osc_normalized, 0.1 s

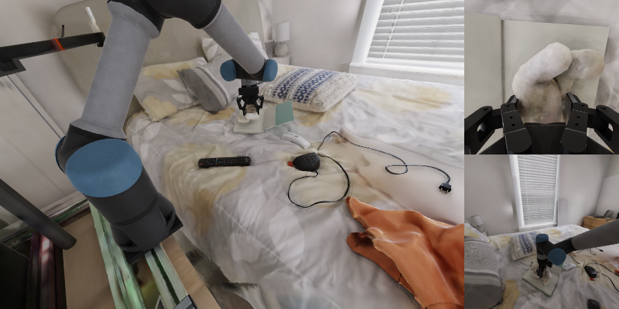R 648 281 65, 1 -1 -100, -70 72 -1, 52. Camera 35 -384 502, 45 65 -61, 77 -63 -12

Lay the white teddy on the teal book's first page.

[-0.002, -0.001, 0.000, 0.000, 0.000, 0.000, 0.70]
